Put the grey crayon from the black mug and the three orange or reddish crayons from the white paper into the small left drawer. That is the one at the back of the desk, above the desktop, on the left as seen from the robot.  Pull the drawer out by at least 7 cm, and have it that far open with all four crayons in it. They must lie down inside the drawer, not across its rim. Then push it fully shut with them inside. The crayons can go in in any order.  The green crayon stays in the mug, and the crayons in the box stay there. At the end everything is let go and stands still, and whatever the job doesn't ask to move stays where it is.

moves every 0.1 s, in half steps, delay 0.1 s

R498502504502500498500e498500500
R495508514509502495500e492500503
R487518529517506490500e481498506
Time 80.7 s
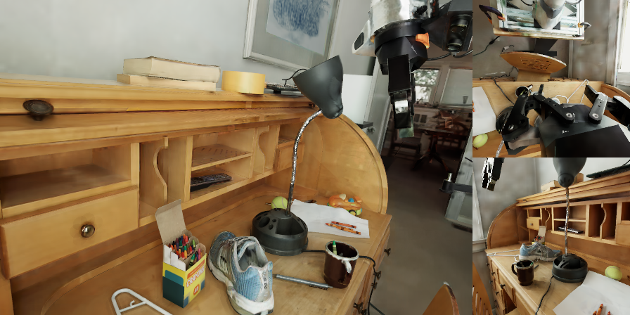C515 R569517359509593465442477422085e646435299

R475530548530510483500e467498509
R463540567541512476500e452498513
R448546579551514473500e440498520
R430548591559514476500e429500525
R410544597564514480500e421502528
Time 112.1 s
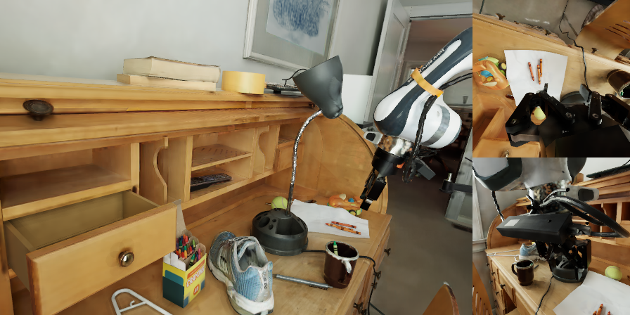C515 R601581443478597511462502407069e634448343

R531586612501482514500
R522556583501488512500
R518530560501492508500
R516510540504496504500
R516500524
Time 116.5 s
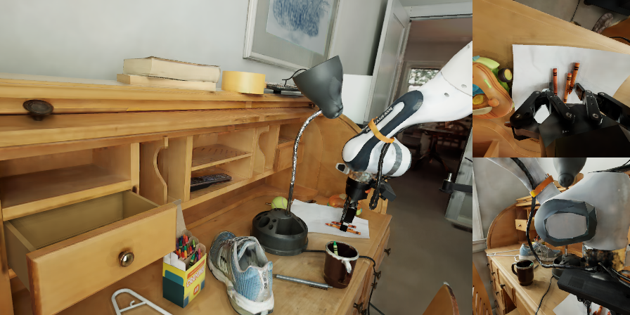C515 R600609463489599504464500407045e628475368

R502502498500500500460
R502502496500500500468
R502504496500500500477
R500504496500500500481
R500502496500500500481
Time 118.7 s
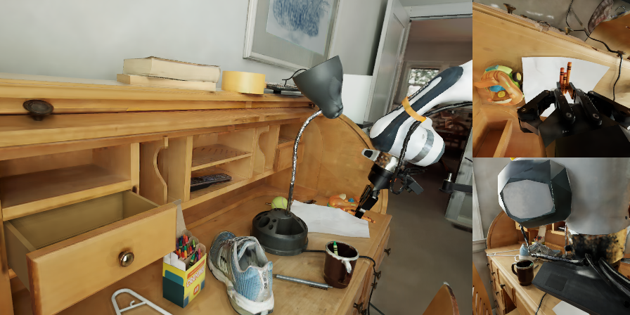C515 R607595459472596508463497407019e642464361

R492474501508498505490
R494474503510500505490
R496476502508500505490
R500482498
R502490498
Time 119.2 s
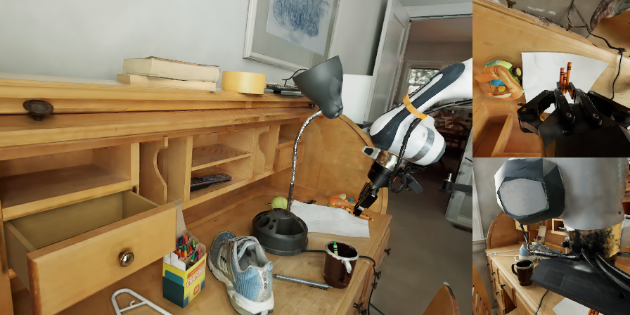C515 R606593459470595511463499407019e642462360

hold
hold
R498506502
R498506502
R498504504
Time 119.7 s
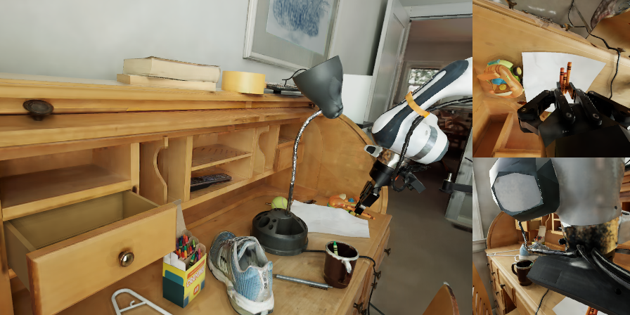C515 R606592458470595512463500407019e642461359

R498504504
R498504504
R498504504
R498504504
R498504504
R498504504
R500502504
R500502504
R499500506
R499500506
R499498506
R500500504
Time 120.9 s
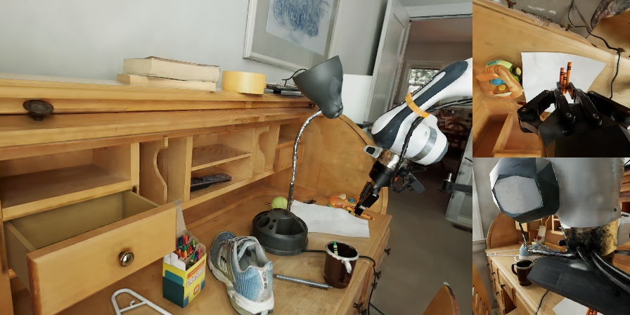C515 R606592458470595512463500407019e642461359

hold
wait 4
R494482481500504496490
R489466465501506494490
R481434432501514488490
R478408401502518484490
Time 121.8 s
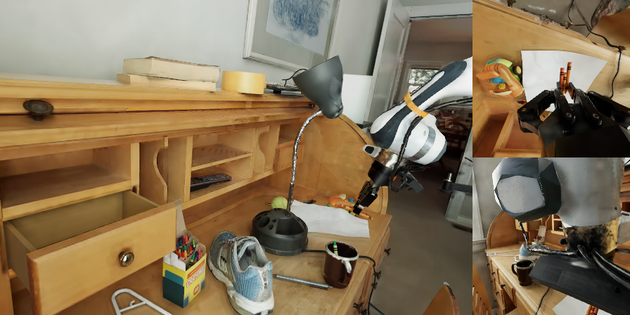C515 R604591458470595513461500408019e640458355

R475382371504524478490
R481368351505526474490
R480368337505526474490
R481372331505524474490
R471388330502522478490
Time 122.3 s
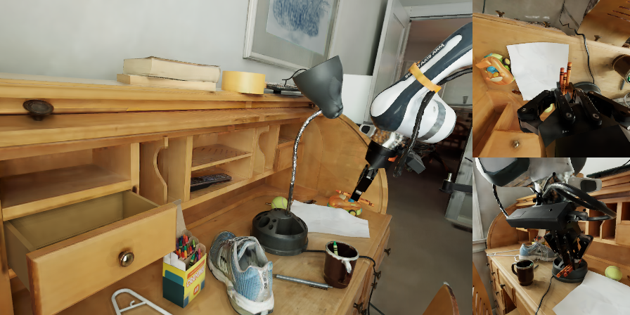C515 R594572442479596517451505413019e633445338

R463402329500518480490
R448418334498514484490
R436430339495510487490
R425446346495506489490
R418456353493504491490
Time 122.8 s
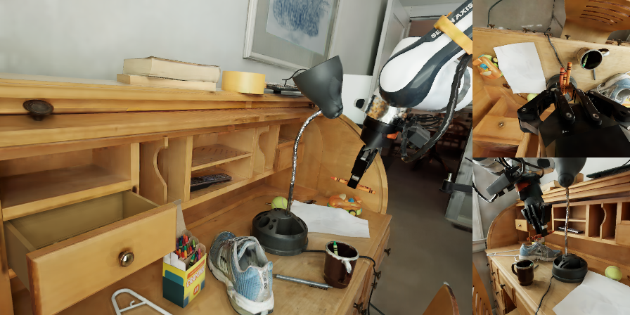C515 R575554413487598518445508417019e629436310

R412464358492502495490
R407470364492502497490
R405472368492502499490
R402474372492502501490
R398474377492500503490
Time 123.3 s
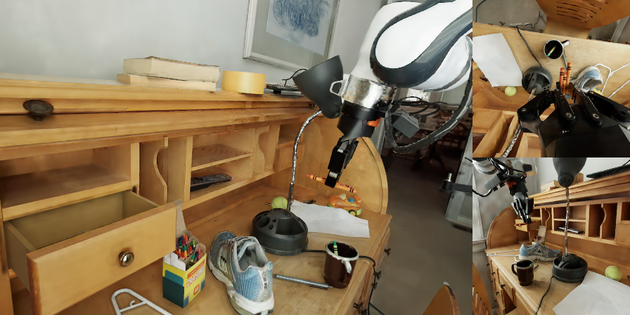C515 R554548392487598515447505415019e628435298

R391472384491500505490
R386472392493502507490
R380474397495502510490
R373478403495502514490
R366482410496502518490
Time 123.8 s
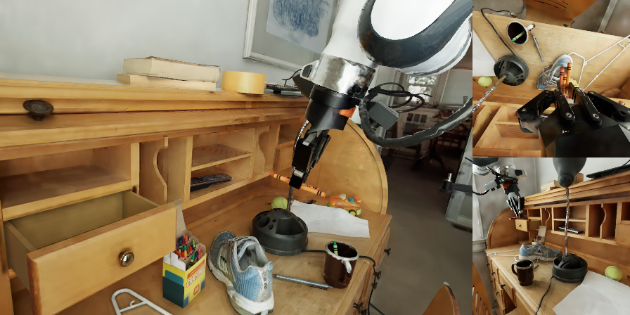C515 R529542371480597512449501414019e627435294

R357488419498502522490
R353492425499502526490
R348496430499502528490
R346498432501502528490
R347500444505504527490
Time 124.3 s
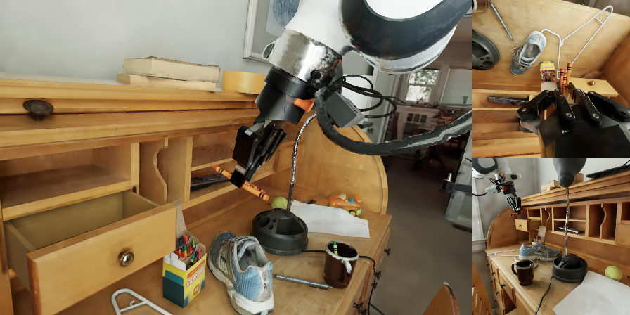C515 R501538354464592513451493413019e623436299

R344504452509504527490
R356510471512508525490
R397516486508506519490
R401520500510510517490
R396518514518514518490
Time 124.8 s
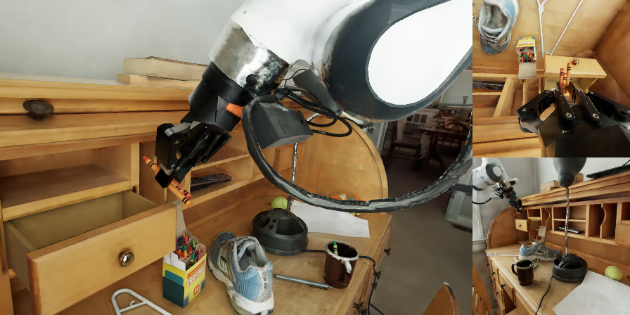C515 R475537346450584522449492414019e611441313

R382516518526518519490
R388518517526516519490
R398518518525516515490
R426512521519512510490
R448504521515510508490
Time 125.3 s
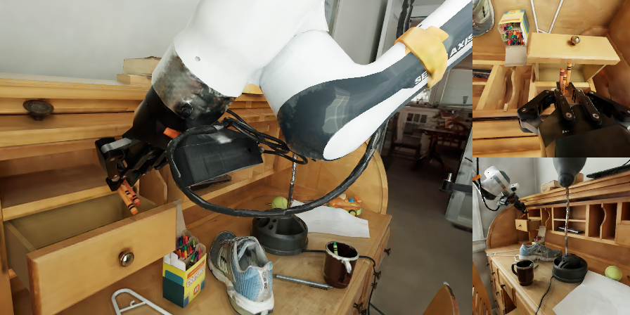C515 R459539346444575536443497418019e600447319

R470500519512508503490
R486498517510506501490
R495496514508504501490
R499498512508502501490
R501498510506502499490
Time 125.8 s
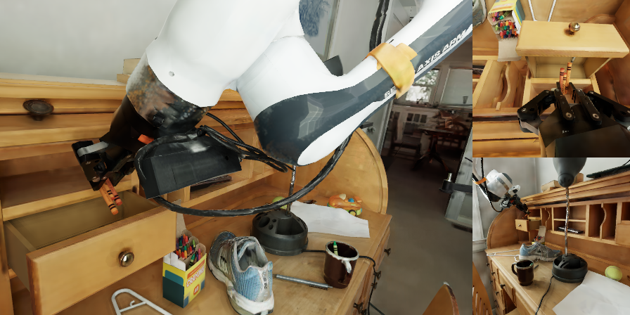C515 R453540348443572539441497419019e595450320

R503500508506502499490
R501500506
hold
hold
hold
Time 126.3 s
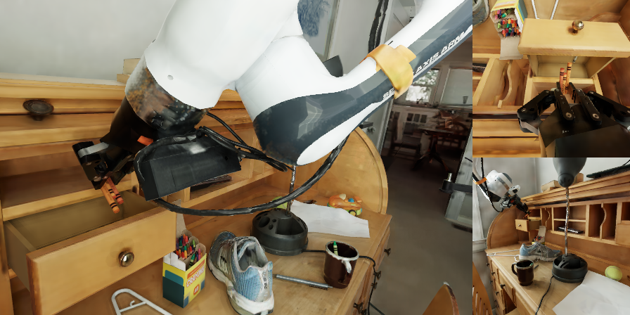C515 R453540349443571542441500420019e595450319

hold
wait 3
R500514500
R500528502502500502490
R500548502
R498564500
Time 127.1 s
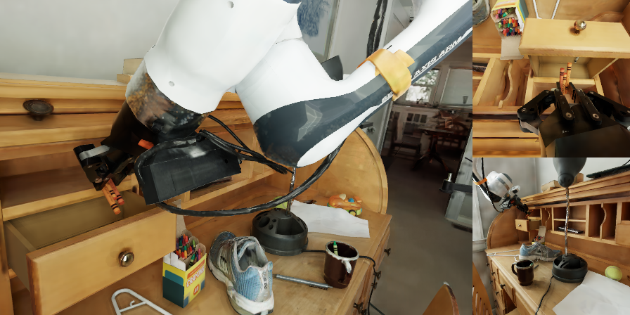C515 R454541350443570543440501420019e594451319

R498570496
R495570493494498497490
R493560493490498495490
R491552493489498493490
R491542493487498491490
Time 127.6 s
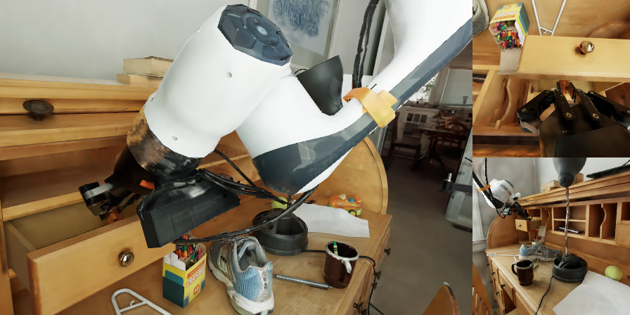C515 R455553350445571544439502421019e590454321

R493536493487496489490
R493530493487496487490
R495526493487496487490
R494522495483498484490
R494518497482498482490
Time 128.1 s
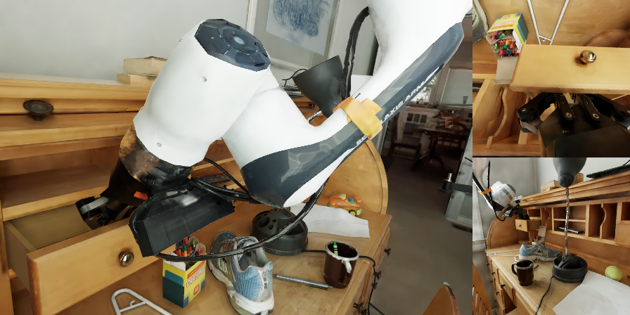C515 R454559350450577540439502421019e587457323

R490518501482498480490
R488518503482496480490
R484518502480496480490
R480516502480496480490
R482512500483496486490
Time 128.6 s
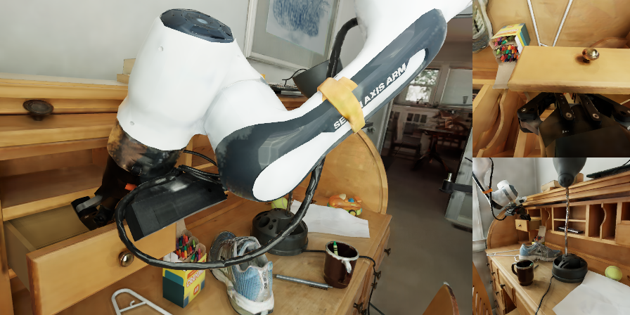C515 R453562351460585534439502421019e586461327

R484508496487496493490
R491506493490496495490
R495502491492496497490
R497502492492496497490
R499502492492496497490
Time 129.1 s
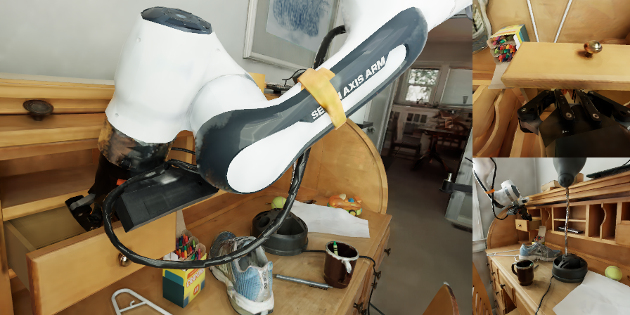C515 R451563352463588531439502421019e584464330

R499500494494498497490
hold
hold
hold
hold
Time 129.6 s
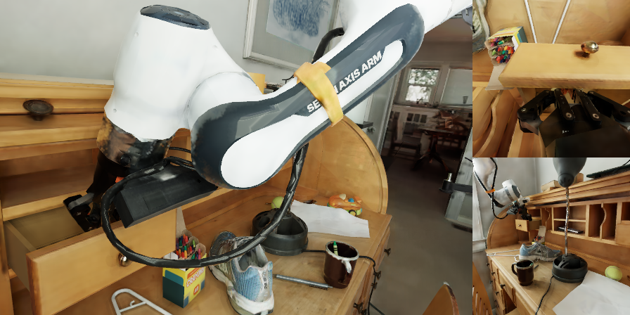C515 R451563351464589527440500420019e584464331

hold
hold
R502500500500500500517
R502500500500500500517
R502500500500500500517
R502500500500500500511
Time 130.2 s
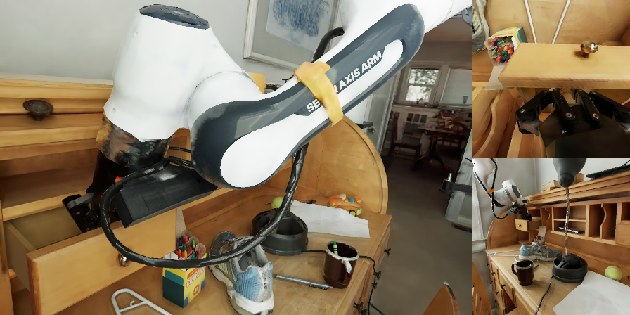C515 R451563351464589527440500420029e584464331

hold
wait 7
R506482497502500502500
R513462491
R522434486503500506500
R532410481507500509500
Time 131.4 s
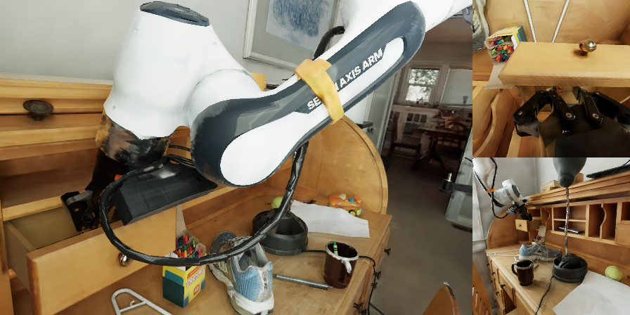C515 R451560350463589527440500420036e586462330

R545402468507500507500
R555404455506500505500
R560422444
R562440440500502498500
R557462453
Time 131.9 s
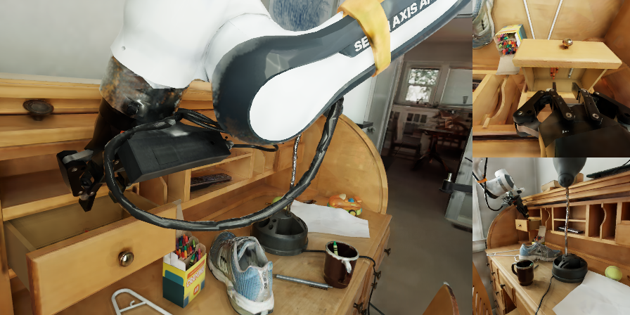C515 R454545343459587528441499419036e592454325

R547478471
R535490487
R528498499
R522500504
R518498504
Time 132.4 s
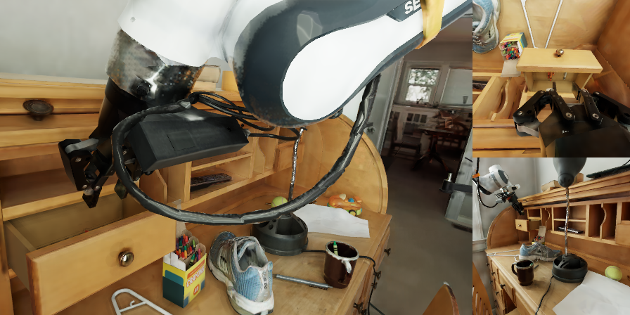C515 R459542338461587528441499419036e597450321

R516496502
R514496499
R512496499
R510496499
R506498501
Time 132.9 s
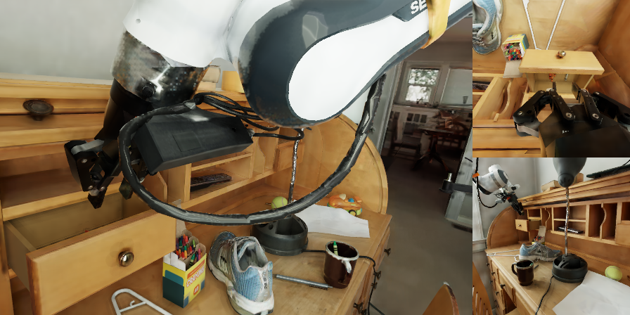C515 R460542338461588529441500419036e598449321

hold
hold
hold
hold
R496500500
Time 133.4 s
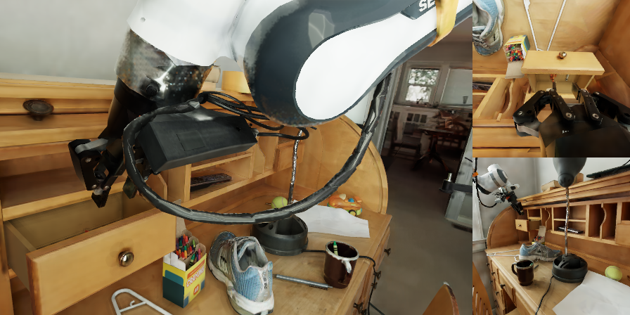C515 R461541338461587529440500420036e598448320

R496500500
R496500500
R496500500
R496500500
R496500500
R496500500
R496500500
R496500500
R496500500
R496500500
R496500500
R509510489502500502506
R522518480503500506506
R541538468509498511505
R558552460515498516500
R562546468515500514500
R552556481513500511500
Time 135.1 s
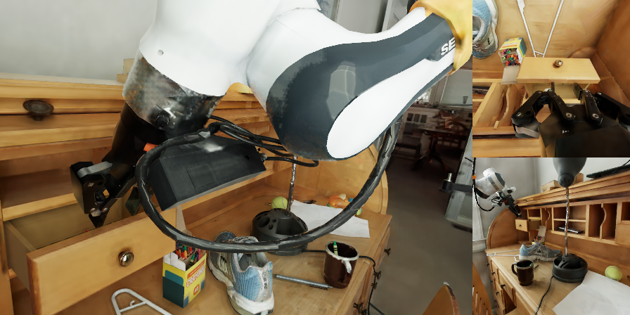C515 R464547333456585531441499420042e599448319

R539562494513500511500
R524548502511500509500
R507544509507500507500
R488536515503500506500
R472526523504498504500
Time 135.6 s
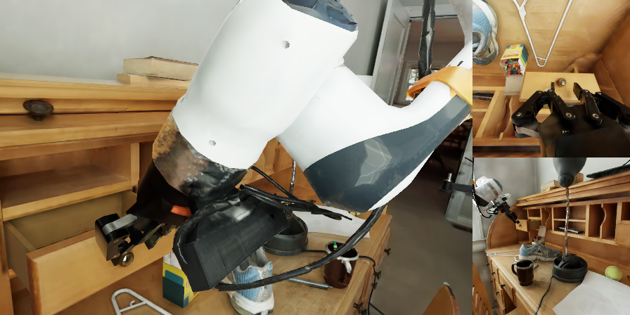C515 R470557332453580536440500420042e598448318

R457518530
R435512542
R419508550
R432510541
R425510547
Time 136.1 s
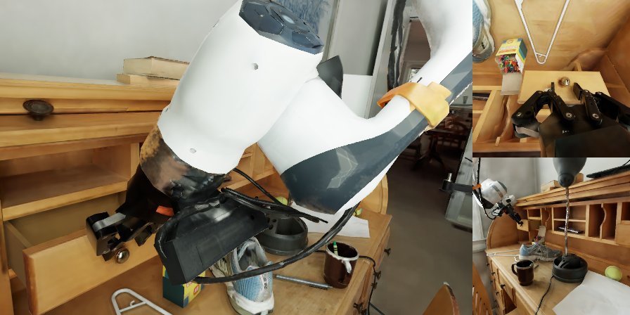C515 R462559338451579536439499420042e593452322

R420510552
R435508546
R439508542
R446508539
R452508535
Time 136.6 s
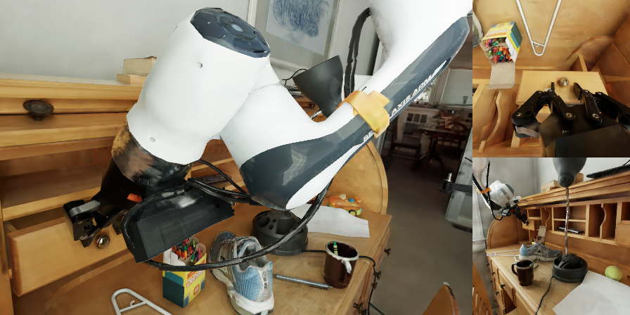C515 R453559344450579536440498420042e588458326

R457508532
R463508526
R470508521
R474506517
R476506516
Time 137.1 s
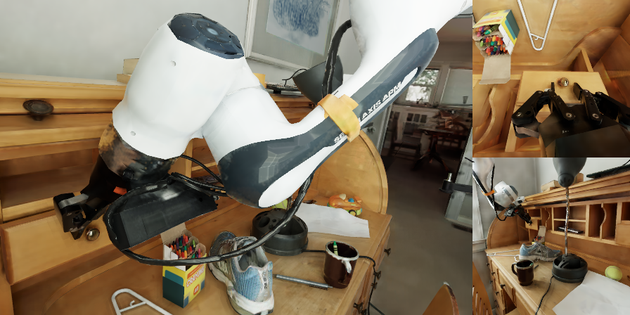C515 R448559348450579535440498420042e585462328

R476506516
R476506516
R474506516
R474506516
R479506512
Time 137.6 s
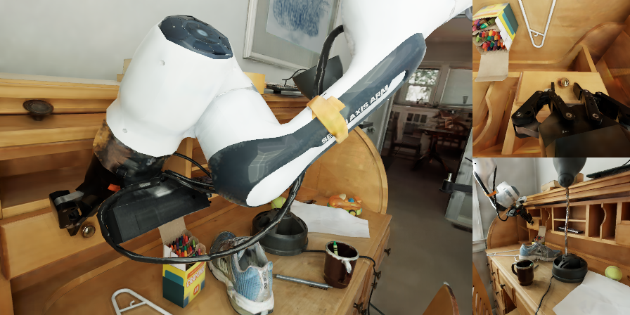C515 R445559350450579535440498420042e584464329

R481504510
R492494503
R502484496
R524466480
R546450466
R569436455
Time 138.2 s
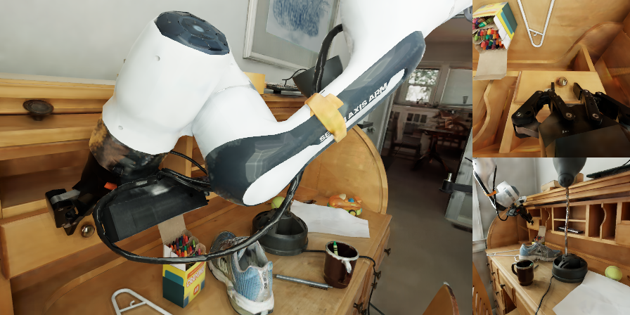C515 R445558349449579535441498420042e585463329

R592428449
R599432452505502494500
R599440458505504494500
R587458471505504494500
R572472481502504496500
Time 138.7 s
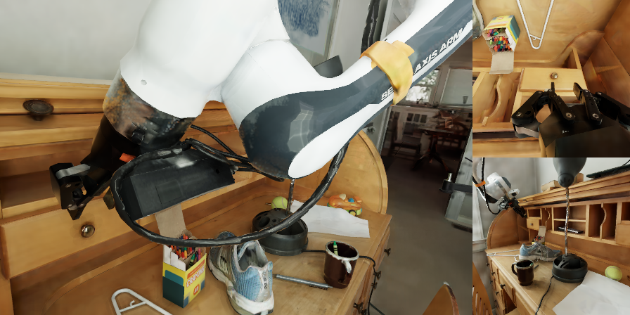C515 R454546339449579535442498419042e593453323

R555486491502504496500
R540496498
R528500501
R522502500
R518500502
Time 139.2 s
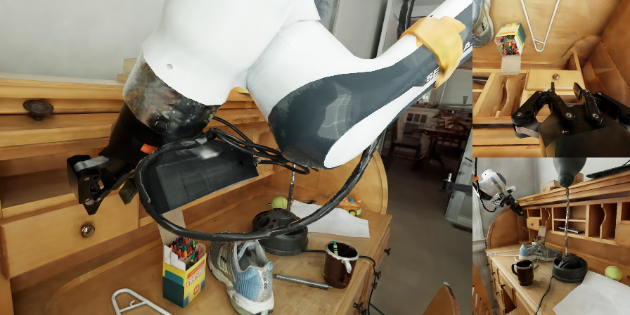C515 R459543338450579536441499419042e598448319

R518500500
R516498500
R512496499
R506496501
hold
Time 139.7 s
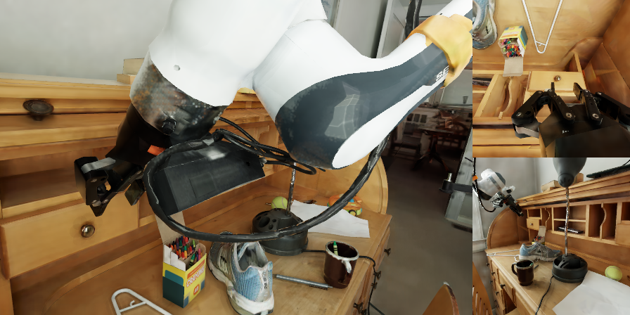C515 R462543338451579537440500420042e599447318

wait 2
R496504500
R496502500
R496502500
R496502500
R496502500
R496502500
R496502500
R496502500
R496502500
R496502500
R496502500
R496502500
hold
R496500500
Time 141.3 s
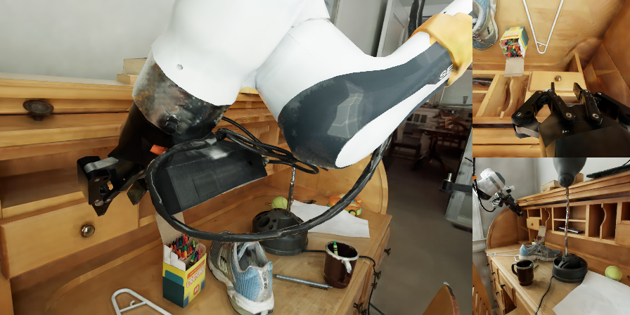C515 R462543338451579537440500420042e600447318

R496498500
R496498500
R496498500
hold
hold
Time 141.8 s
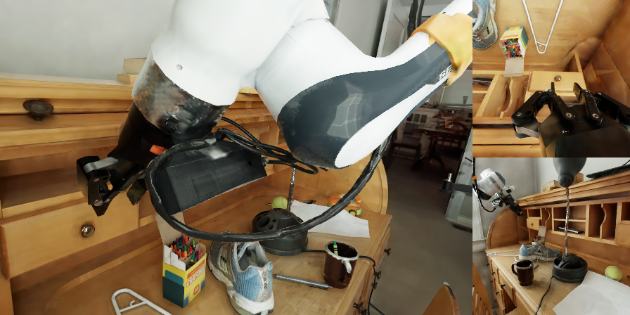C515 R462543338451579537440500420042e600447318

hold
hold
hold
hold
hold
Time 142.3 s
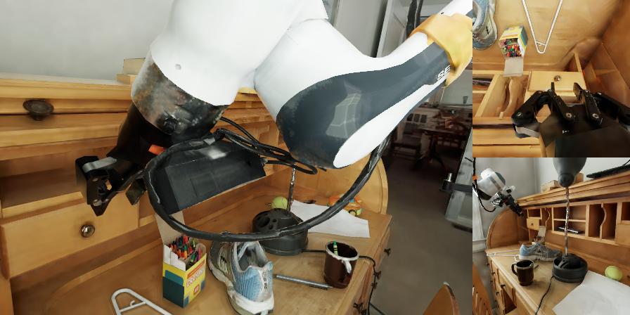C515 R462543338451579536440500420042e600447318

hold
hold
hold
hold
hold
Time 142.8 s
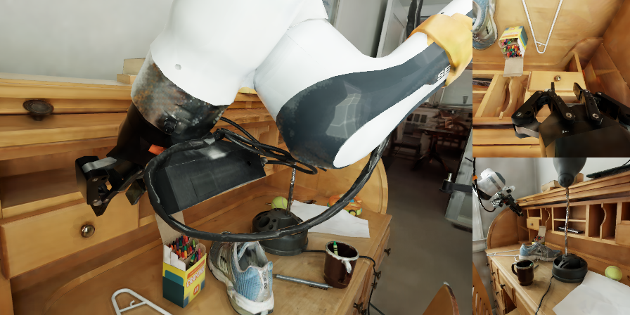C515 R462543338451579536440500420042e600447318

done
